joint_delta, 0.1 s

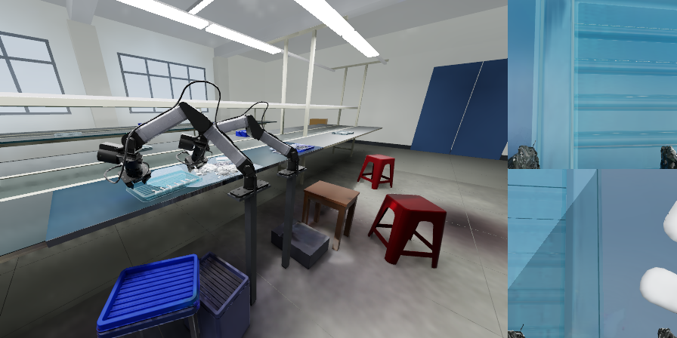R joints 64 149 136 -58 34 49, 335 287 62, 61 -1 -79, 11 -99 10, 50. L joints 58 132 104 -46 33 44, 339 558 54, 58 -9 -81, 10 -98 18, 49. Camera -543 710 371, 66 -68 -32, -71 -70 0

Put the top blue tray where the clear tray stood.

R498470513492487504501 L499479515523484496501
